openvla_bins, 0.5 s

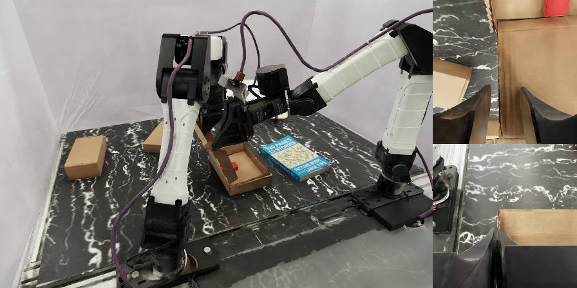R -3 -5 647, -91 37 -17, -33 -42 84, 0. L -34 -47 833, 6 86 50, 26 47 -84, 30. Camera 506, 0 -86 -51

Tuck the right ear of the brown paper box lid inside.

128 129 128 128 128 128 0 128 129 129 128 128 128 87
